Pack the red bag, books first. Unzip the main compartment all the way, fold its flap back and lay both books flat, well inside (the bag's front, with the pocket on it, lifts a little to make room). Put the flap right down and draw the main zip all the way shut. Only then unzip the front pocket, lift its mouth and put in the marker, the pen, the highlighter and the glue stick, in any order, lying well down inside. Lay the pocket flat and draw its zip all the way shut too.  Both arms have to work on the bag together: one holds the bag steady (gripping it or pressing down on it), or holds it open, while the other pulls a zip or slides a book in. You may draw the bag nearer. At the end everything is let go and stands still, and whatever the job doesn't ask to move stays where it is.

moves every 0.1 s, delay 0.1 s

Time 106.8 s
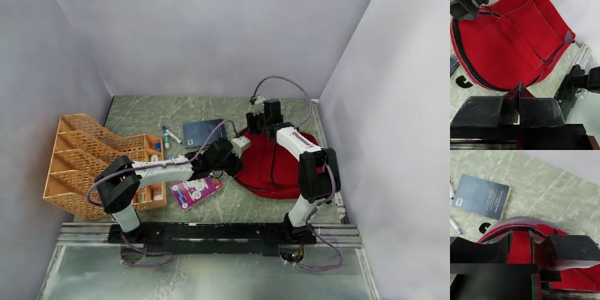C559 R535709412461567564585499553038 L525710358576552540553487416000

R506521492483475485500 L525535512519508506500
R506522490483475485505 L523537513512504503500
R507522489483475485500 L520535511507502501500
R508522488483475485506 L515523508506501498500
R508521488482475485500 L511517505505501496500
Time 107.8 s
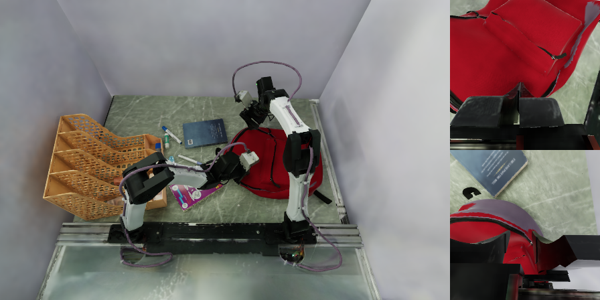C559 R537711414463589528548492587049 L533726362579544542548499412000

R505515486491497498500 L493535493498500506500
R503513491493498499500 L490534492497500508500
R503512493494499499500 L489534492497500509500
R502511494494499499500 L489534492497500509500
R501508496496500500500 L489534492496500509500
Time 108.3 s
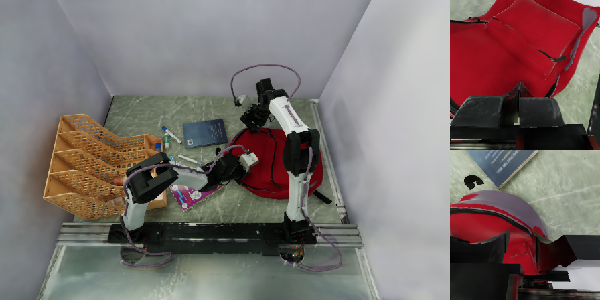C559 R538714411465591522545496589049 L534727362580541543547499412000

R501504498 L488533492496500509500
L487532492495499510500
L486532492495499510500
L486532492495499511500
L486532492495499510500
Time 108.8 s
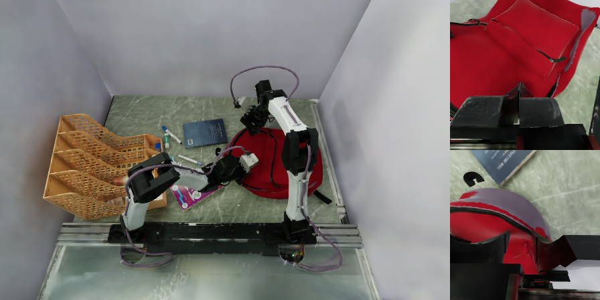C559 R538715411465592520544498590050 L535727362581539544547500412000

L486531493495499511500
L486531493494500510500
L486531493494500511500
L486531493494500511500
R498504501 L486531493494500511500
R497509502 L486530493494500510500
R496513503 L486530493495500510500
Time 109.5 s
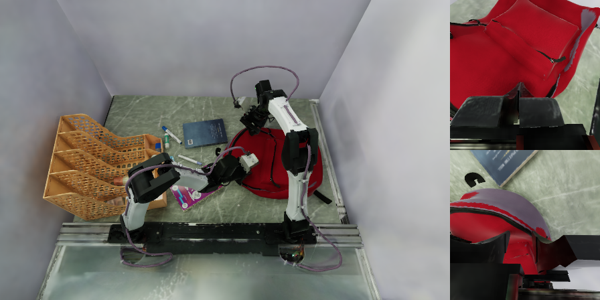C559 R537715411464591520544498590050 L535727362581539544547500412000

R497516503 L486530493495500510500
R497515502 L486531493494500511500
R496516502 L486531493494500511500
R496516502 L486531493494500511500
R496515502 L486530493494500510500
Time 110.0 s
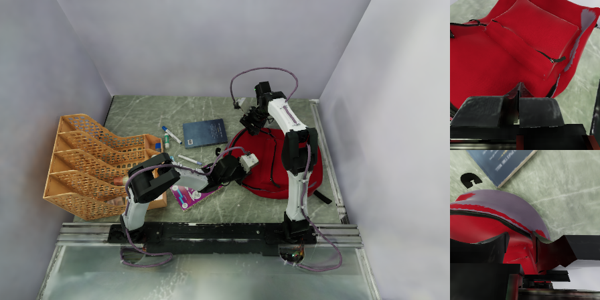C559 R537717412464591521544496590050 L535727362581539544547500412000

R495516501 L486530493494500510500
R494519500 L486530493494500510500
R495520499 L486531493494500511500
R495518499497501499500 L486531493494500511500
R495517498497500499500 L486531493494500511500
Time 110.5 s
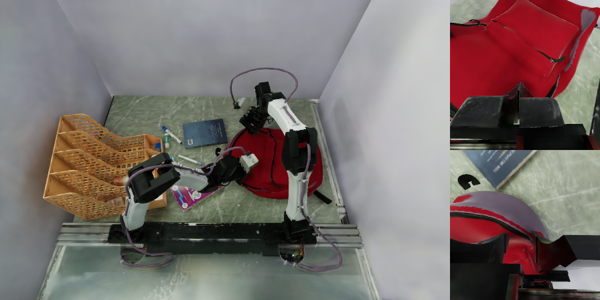C559 R537718413464590522545496589050 L535727362581539544547500412000

R495517498497500499500 L486530493494500510500
R495517498497500499500 L486530493494500510500
R495517498497500499500 L486530493494500510500
R495517498497500499500 L486531493494500511500
R495517498497500499500 L486531493494500511500
R495517498497500499500 L486531493494500511500
R495517498497500499500 L486530493494500510500
R495517498497500499460 L486530493494500510500
R495517498497500499460 L486530493494500510500
R495517499497500499462 L486531493494500511500
R496515498497501499490 L486531493494500511500
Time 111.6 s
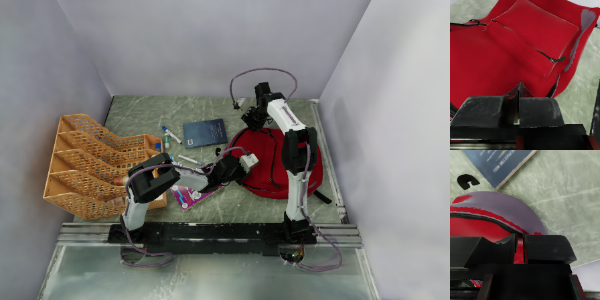C559 R537720413464591522545496589002 L535727362581539544547500412000

R497508498 L486531493494500511500
R497508497 L486530493494500510500
R497508497 L486530493494500510500
R497507497 L486530493494500510500
R497507497 L486531493494500511500
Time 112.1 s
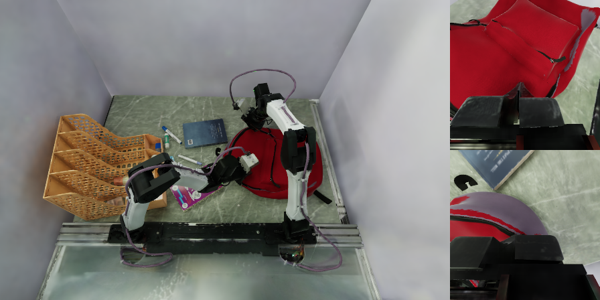C559 R537720413464591522546496589000 L535727362581539544547500412000

R497507497 L486531493494500511500
R497507497 L486531493494500511500
R497507497 L486530493494500510500
R497507497 L486530493494500510500
R497507497 L486530493494500510500
R497507497 L486530493494500511500
R497507497 L486531493494500511500
R499501497498499500514 L486531493494500511500
R502495497498499500506 L486530493494500510500
R503490496498500500507 L486530493494500510500
R504486496498501500500 L486530493494500510500
R503485495495509502510 L486530493494500510500
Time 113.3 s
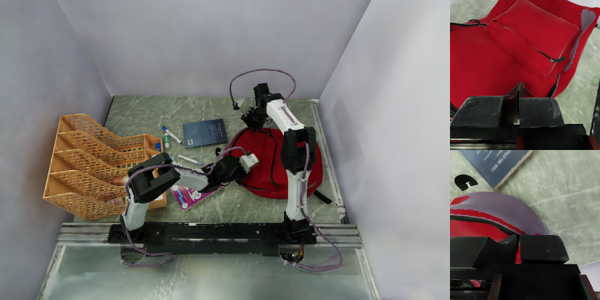C559 R537720412465591521546498589006 L535727362581539544547500412000

R502485494493517504510 L486531493494500511500
R501484494492523505516 L486531493494500511500
R500484495492527506510 L486531493494500511500
R500484496492529506516 L486530493494500510500
R500484496492530506510 L486530493494500510500
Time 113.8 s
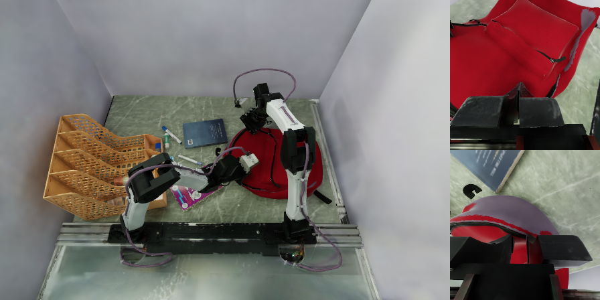C559 R536720410465592519565509576026 L535727362581539544547500412000

R500485497492528506514 L486530493494500510500
R501486498493526505507 L486531493494499511500
R501491501496519503505 L486531493494500511500
R501494503499512501500 L486531493494499511500
R503495504501507500500 L486530493494500510500
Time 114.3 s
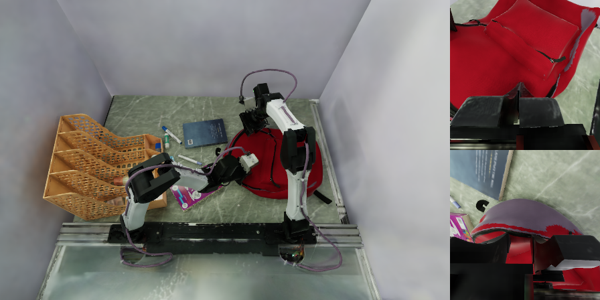C559 R534720408465592519581519555039 L535727362581539544547500412000

R503498505502504500500 L486530493494499510500
R502501505502502499500 L486530493494500510500
R502501505 L486531493494500511500
R501503505 L486531493494500511500
R500506506 L486531493494499511500
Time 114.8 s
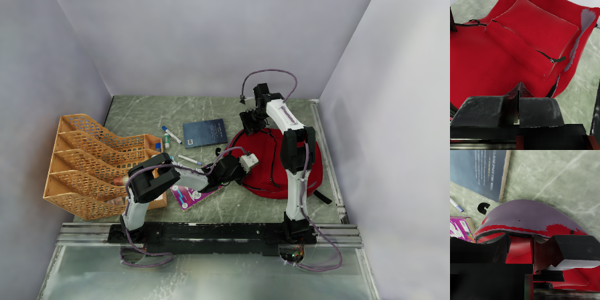C559 R533720409465592520583520553039 L535727362581539544547500412000

R500507506 L486530493494499510500
R500506506 L486530493494500510500
R500506506 L486530493494499510500
R500506506 L486530493494500511500
R500506506 L486531493494499511500
R500506506 L486531493494500511500
R500506506 L486530493494500510500
R500506506 L486530493494500510500
R500506506 L486530493494499510500
R500506506 L486530493494500511500
R500506506503500499461 L486531493494500511500
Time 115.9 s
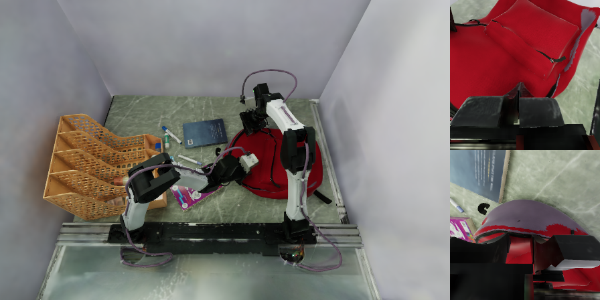C559 R533720409465592520583520552039 L535727362581539544547500412000

R500506506503500499461 L486531493494500511500
R499506504502499500474 L486530493494499510500
R499505501 L487529493494499510500
R499504501 L486530493494500510500
R499504501 L486530493494499510500
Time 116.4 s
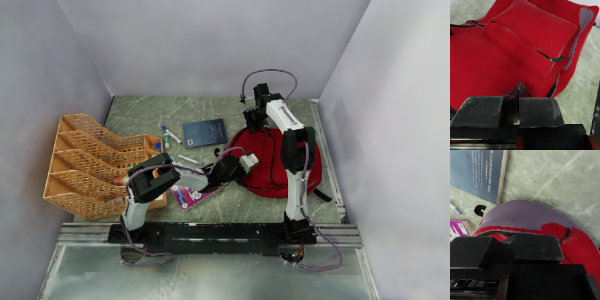C559 R534720410466592522583518552000 L535727362581539544547500412000

R499504501 L486530493494499510500
R499504501 L486530493494499510500
R499504501 L486530493494499510500
R499504501 L486531493494499511500
R499504501 L486530493494500511500
R499504501 L486530493494500510500
R499504501 L486530493494499510500
R499504501 L486529493494499510500
R499504501 L486530493494499510500
R501498499500499500514 L486530493494499510500
R503491498500499500506 L486530493494500511500
R505485497500499500507 L486530493494499510500
R507479497 L486530493494499510500
R504471498502497500512 L486530493494499510500
R501462500505495501512 L486530493494499510500
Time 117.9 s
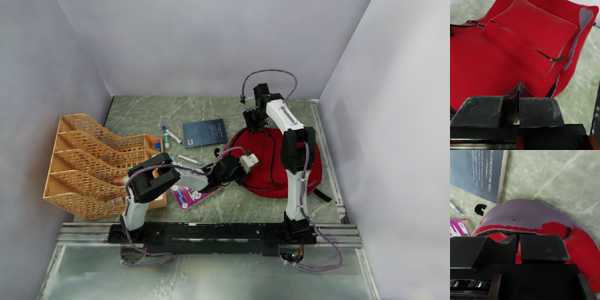C559 R534720408467592520583519552008 L535727362581539544547500412000

R497456505509494502521 L486530493494499510500
R494452507511492502514 L486530493494499511500
R495457505510493501509 L486531493494500511500
R498461505509494501500 L486530493494499510500
R502468503507496501500 L486530493494499510500
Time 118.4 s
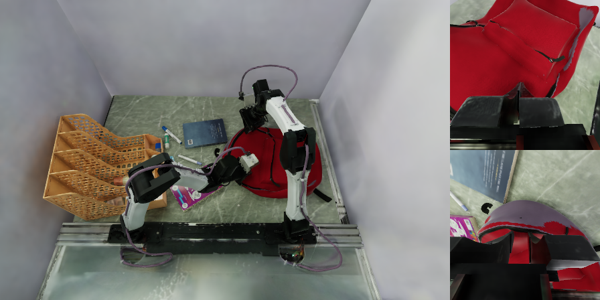C559 R531714410464591522580518557029 L535727362581539544547500412000

R504470502506497501500 L486530493494499510500
R504470503507498501500 L486530493494499511500
R504470505507498501500 L486530493494499511500
R504473505507499501500 L486530493494499510500
R504476503506499501500 L486530493494499510500
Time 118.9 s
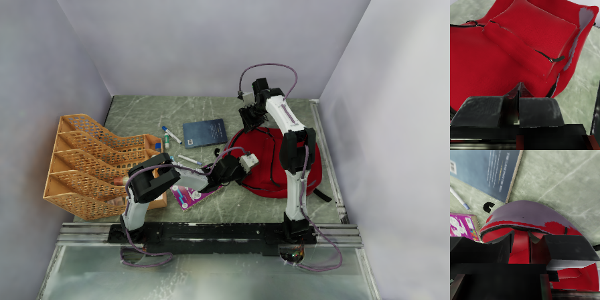C559 R531712410464591522579517559029 L535727362581539544547500412000

R504482501504500501500 L486530493494499510500
R503490500 L486530493494499510500
R501498501 L486531493494499511500
R502505501 L486530493494499511500
R502506501 L486530493494499510500
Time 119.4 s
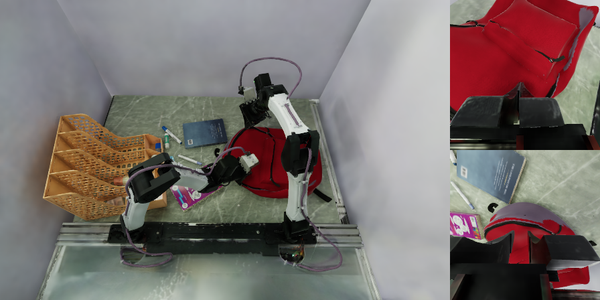C559 R531706410463589526578515561029 L535727362581539544547500412000

R502506501 L486530493494499510500
R501506501 L486529493494499510500
R500505500 L486531493494499511500
R499506500 L486531493494499511500
R499505500 L486530493494499510500
R500505500 L486530493494499510500
R499505500 L486530493494499510500
R499505500 L486530493494499511500
R499505500 L486530493494499511500
R500505500 L486530493494499510500
R500505500 L486529493494499510500
R500504500 L486529493494499510500
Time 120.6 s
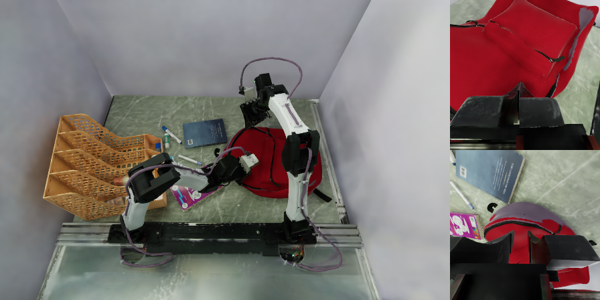C559 R532706410463589526578515560029 L535727362581539544547500412000

R500503500 L486530493494499510500
L486530493494499510500
L486530493494499510500
L486530493494499511500
R499501501502493498500 L486530493494499511500
R499501502505486496500 L486530493494500510500
R498501503507480495500 L486529493494499510500
R499499503508476494500 L486530493494499510500
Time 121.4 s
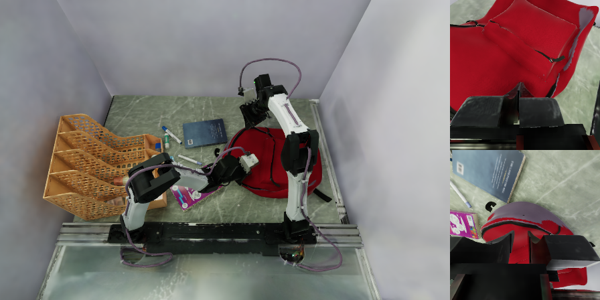C559 R532708410463590525574513566029 L535727362581539544547500412000

R498497503509473494500 L486530493494499511500
R496495503510472494500 L486530493494499510500
R495493502510471494500 L486530493494499510500
R493493501510471494500 L486530493494499510500
R492493501510470494500 L486530493494499511500
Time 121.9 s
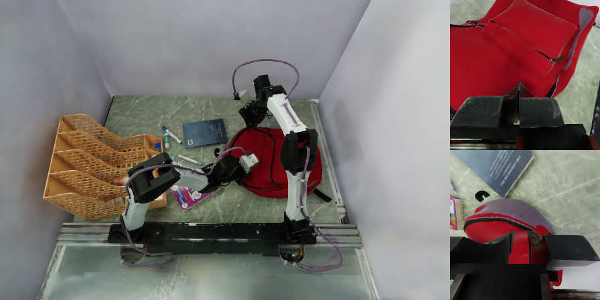C559 R533709412463590523551499586029 L535727362581539544547500412000

R492494500509470494500 L486530493494499511500
R492494501509470494500 L486530493494499510500
R492494501509470494500 L486529493494499510500
R492493500509470494500 L486530493494499510500
R492494499509470494500 L486530493494499510500
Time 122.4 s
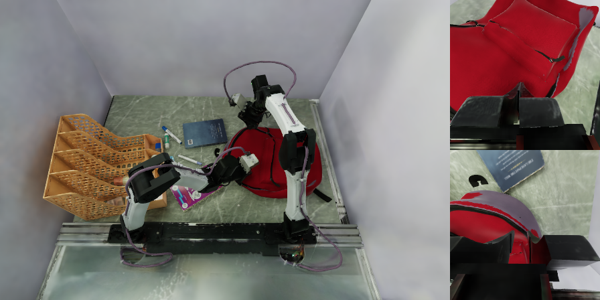C559 R533709414463591520525489596029 L535727362581539544547500412000

R492493498507477495500 L486530493494499510500
R493493498504485497500 L486530493494499511500
R493493497502491499500 L486530493494499511500
R494494497501494499500 L486530493494499510500
R494494496501496500500 L486529493494499510500
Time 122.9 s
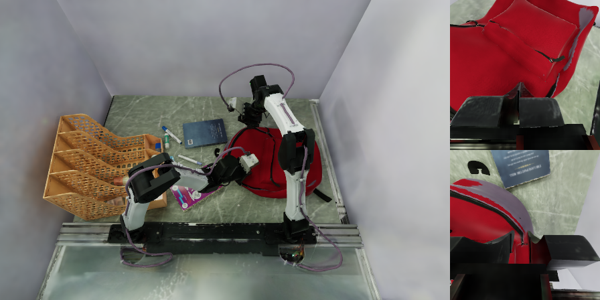C559 R533709414463591519508483598029 L535727362581539544547500412000

R494494496500496500500 L486529493494499510500
R495494496 L486530493494499510500
R496495497 L486530493494499510500
R498498498 L486530493494499510500
L486530493494499511500
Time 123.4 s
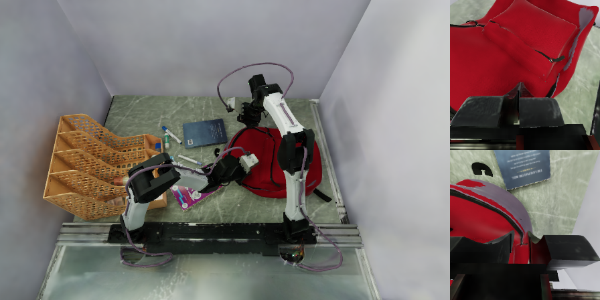C559 R531708413462591518505482598029 L535727362581539544547500412000

L486530493494499511500
L486530493494499510500
L486529493494499510500
L486529493494499510500
R501507502501500496500 L486530493494499510500
R501514503501500492500 L486530493494499510500
R501520504501500489500 L486530493494499510500
R503525505501500487500 L486530493494499511500
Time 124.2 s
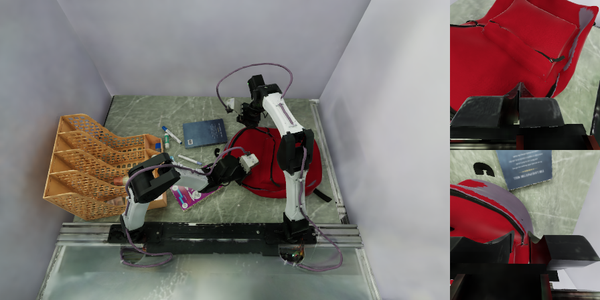C559 R530710413466593516502484599029 L535727362581539544547500412000

R505521506502501489500 L486530493494499511500
R506517508503502492500 L486530493494499510500
R505515508503502494500 L486529493494499510500
R505516506502502495500 L486529493494499510500
R503519504501502496500 L486530493494499510500
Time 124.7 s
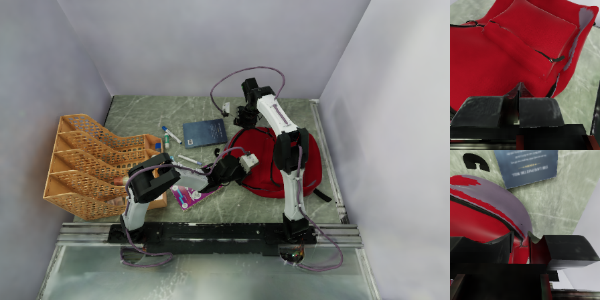C559 R530713414471594518501481598029 L535727362581539544547500412000

R503520502500501496500 L486530493494499510500
R503518502500502497500 L486530493494499510500
R503517502500502497500 L486530493494499511500
R503518503500502497500 L486530493494499511500
R503516502500502497500 L486530493494499510500
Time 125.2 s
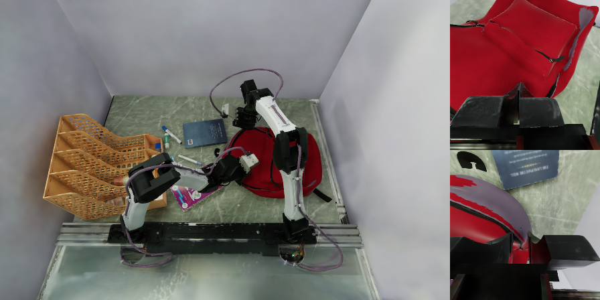C559 R529715415471594518500481598029 L535727362581539544547500412000

R503516501499502497500 L486529493494499510500
R503515501499502497500 L486530493494499510500
R503515501499502497500 L486530493494499510500
R503515501499502497500 L486530493494499510500
R503515501499502497500 L486530493494499511500
R503515501499502497500 L486530493494499511500
R503515501 L486530493494499511500
R502514500 L486529493494499510500
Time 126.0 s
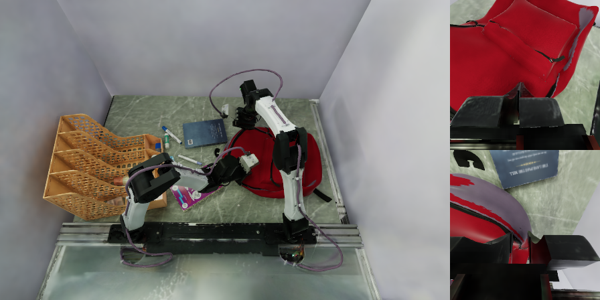C559 R530716415473594519501480598029 L535727362581539544547500412000

R501514500 L486530493494499510500
R501514500 L486530493494499510500
R503503498 L486530493494499510500
R505491497 L486530493494499510500
R506489494495511501500 L486530493494499511500
R508486492492522504500 L486530493494499511500
R509486489488534508508 L486530493494499510500
R510485488486543510508 L486529493494499510500
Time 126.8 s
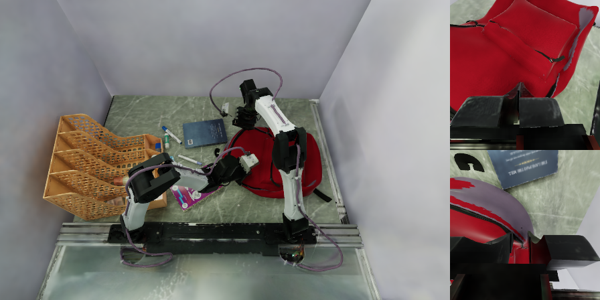C559 R530715414473595518513485598031 L535727362581539544547500412000

R511487488484548512510 L486529493494499510500
R512488487483551514500 L486530493494499510500
R512489487483552514507 L486530493494499510500
R511488487483553515500 L486530493494499510500
R507488489488539511500 L486530493494499511500
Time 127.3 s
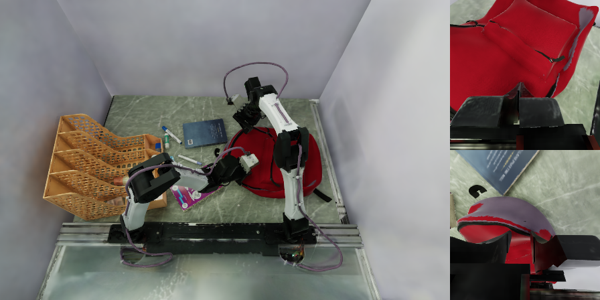C559 R532714411471594517564506577044 L535727362581539544547500412000

R504488491492525508500 L486530493494499511500
R503485495497514505500 L486530493494499510500
R503484497500508504500 L486529493494499510500
R504484498501505503500 L486529493494499510500
R504484498502504503500 L486530493494499510500
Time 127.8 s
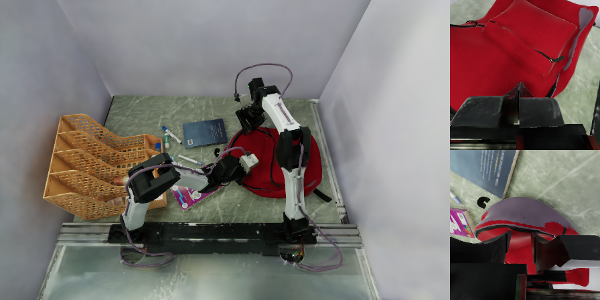C559 R532715409470594515578515561044 L535727362581539544547500412000

R503484498502502502500 L486530493494499510500
R504485499502501502500 L486530493494499510500
R503487501 L486530493494499511500
R502492500 L486530493494499511500
R501497500 L486530493494499511500
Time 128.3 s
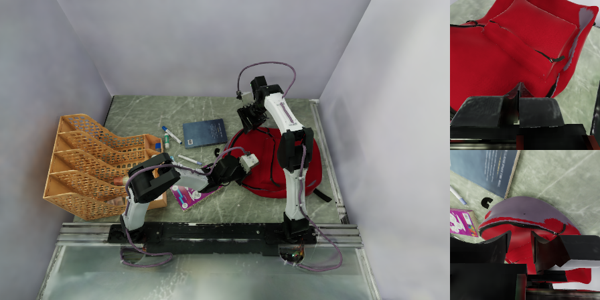C559 R533711408468593518579516560044 L535727362581539544547500412000

L486529493494499510500
L486529493494499510500
L486529493494499510500
L486529493494499510500
L486530493494499510500
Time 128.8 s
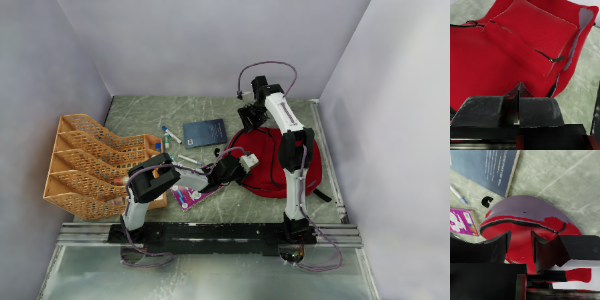C559 R533711408468593517579516560044 L535727362581539544547500412000

R499500502 L486530493494499510500
R499500502 L486530493494499510500
R499500502 L486530493494499511500
L486530493494499511500
L486530493494499510500
R500502501 L486529493494499510500
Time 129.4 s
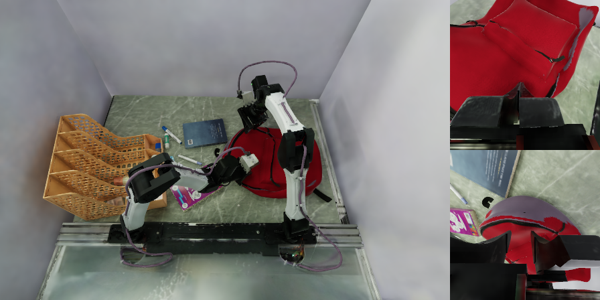C559 R533710408468593517579516560044 L535727362581539544547500412000

R500502501 L486529493494499510500
R500502501 L486530493494499510500
R500502500 L486530493494499510500
R500503500 L486530493494499510500
R500504499 L486530493494499511500
R498510501 L486530493494499511500
R496516502 L486530493494499511500
R497516502 L486529493494499510500
R496521503 L486529493494499510500
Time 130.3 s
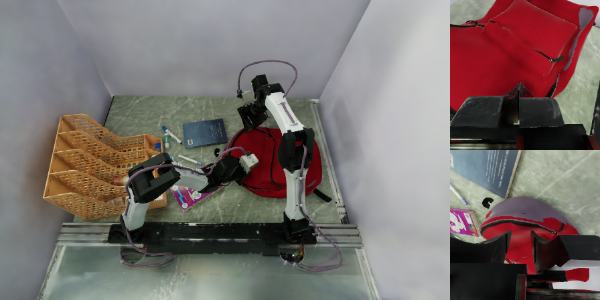C559 R533710409468593519578515560044 L535727362581539544547500412000

R495525501 L486529493494499510500
R495528501 L486530493494499510500
R495525500 L486530493494499510500
R494525500 L486530493494499510500
R494524499497501499500 L486530493494499511500
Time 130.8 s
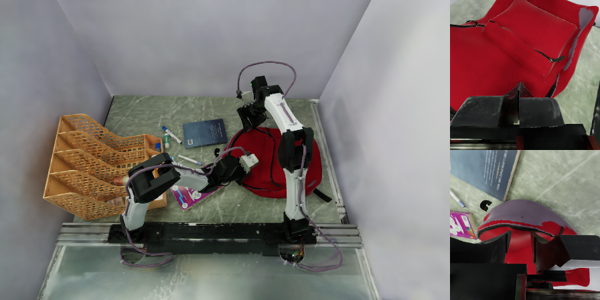C559 R532713411468592520578515560044 L535727362581539544547500412000

R493525499497501499500 L486530493494499511500
R492527498497501499500 L486530493494499510500
R492526498497501499500 L486529493494499510500
R493523497497501499500 L486530493494499510500
R494520497497501499500 L486530493494499510500
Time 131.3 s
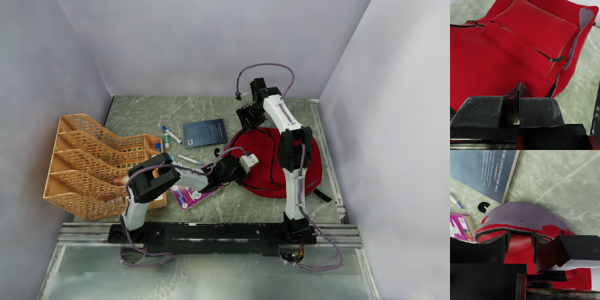C559 R531716412467592520578514561044 L535727362581539544547500412000

R495518496497501499500 L486530493494499510500
R496518496497501499500 L486530493494499511500
R496518495496501498500 L486530493494499511500
R496515496497501498500 L486530493494499510500
R496514496497501498500 L486529493494499510500
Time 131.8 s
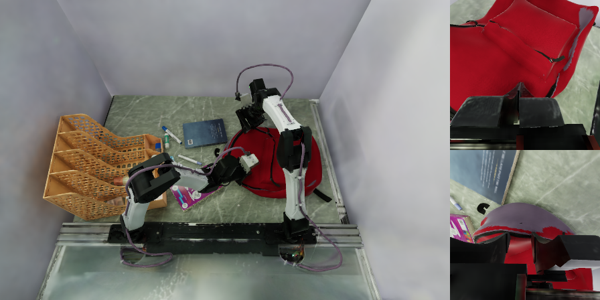C559 R531717412467592520578515560044 L535727362581539544547500412000

R497514496497501498500 L486530493494499510500
R497514496497500498500 L486530493494499510500
R500504496497500498500 L486530493494499510500
R503494497497500498500 L486530493494499511500
R503491497494510501500 L486530493494499511500
R503489497491519503500 L486530493494499510500
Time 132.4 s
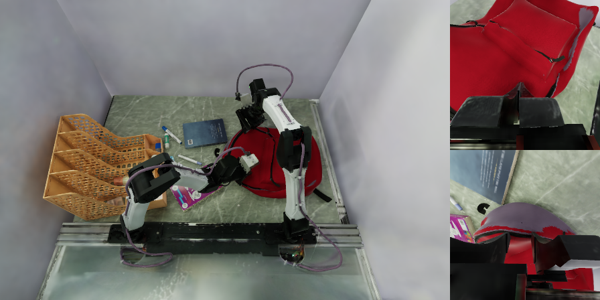C559 R531716411468593519580516557044 L535727362581539544547500412000

R503489496488530505500 L486529493494499510500
R504490497485538507500 L486529493494499510500
R504492497484543508495 L486530493494499510500
R506494498483546509495 L486530493494499510500
R506494499483548510494 L486530493494499510500
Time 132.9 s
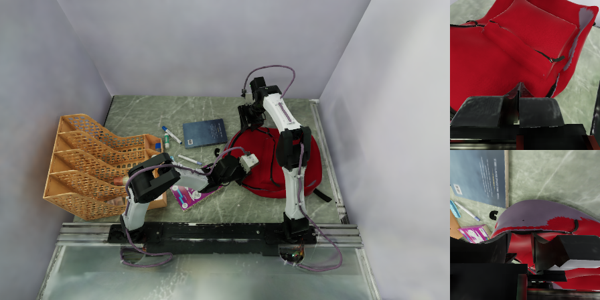C559 R530714411468593518594529517040 L535727362581539544547500412000

R504494498483548510500 L486530493494499511500
R503495497482548510500 L486530493494499511500
R502494497483548510500 L486530493494499511500
R501493500487541509500 L486529493494499510500
R501493501491535508500 L486529493494499510500
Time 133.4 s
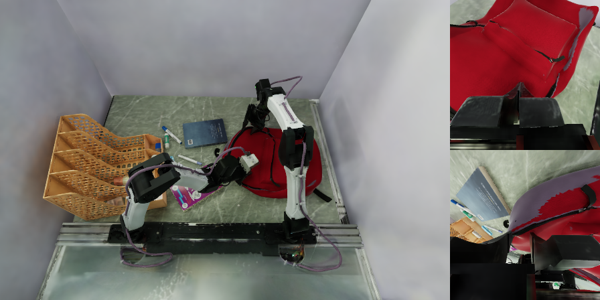C559 R530717409469594514588534466038 L535727362581539544547500412000

R499493504496523506500 L486529493494499510500
R497494507501515504500 L486530493494499510500
R496497509503508503500 L486530493494499510500
R496503509504505502500 L486530493494499510500
R498502510504504501500 L486530493494499510500
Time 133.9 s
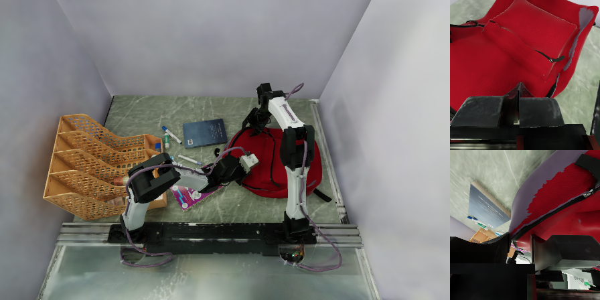C559 R530719409468594513578534448038 L535727362581539544547500412000

R499501510505503501500 L486530493494499511500
R499500509505502501500 L486530493494499511500
R499500509505502501500 L486530493494500510500
R499501509504502501500 L486529493494500510500
R499501509504502500500 L486529493494500510500
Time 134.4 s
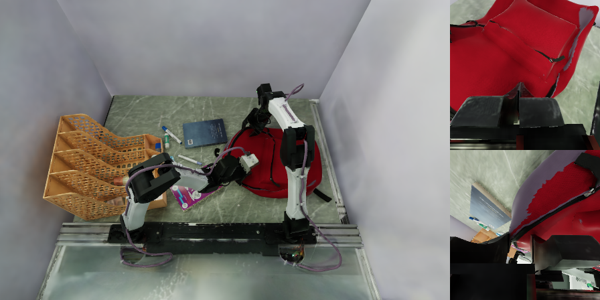C559 R529719409468594514578534447038 L535727362581539544547500412000

R499500509504502500500 L486530493494500510500
R499500509504502500500 L486530493494500510500
R498499510504502500500 L486530493494499510500
R496497510504502500500 L486530493494500510500
R496497510504502500462 L486530493494500510500
R497498510504501500462 L486530493494499511500
R497499509504500500471 L486530493494499510500
R502502505502500498492 L486530493494500510500
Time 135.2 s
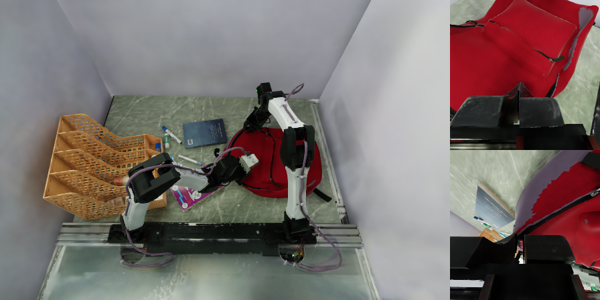C559 R528718411466593516576537446010 L535727362581539544547501412000

R501501505502500498492 L486530493494500510500
R502501505502500498492 L486530493494500511500
R501501505502500498492 L486530493494500510500
R501501505502500498492 L486530493494500510500
R502501505502500498492 L486530493494500510500
R501501505 L486530493494500510500
R502501504 L486530493494500510500
R502501504 L486530492494500511500
R502501504 L486530492494500510500
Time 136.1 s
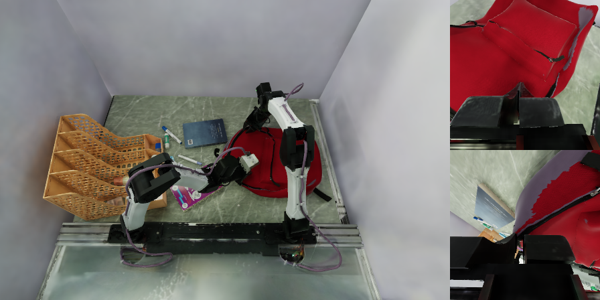C559 R528718411466593516576537446010 L535727362581539544547501412000

R502501504 L486530492494500510500
R500500502 L486530493494500510500
R498499500 L486530493494499510500
R497499499 L486530492494499510500
R495498497501500500492 L486530492494500510500
R493497495 L486530492494500510500
R493496494500500500492 L486530493494500510500
R493496494 L486530492494500510500
R493497494 L486530492493500510500
R494497494 L486530492493500510500
R494497494 L486530492493500510500
R494497494 L486530492494500510500
R494497494 L486530492494500510500
R494496494 L486530492494500510500
R494497494 L486530492493500510500
R494497494498500504492 L486530492493499510500
R495497495495501506492 L486530492493500510500
R496497496493502509492 L486530492494500510500
R496496497491503511492 L486530492494500510500
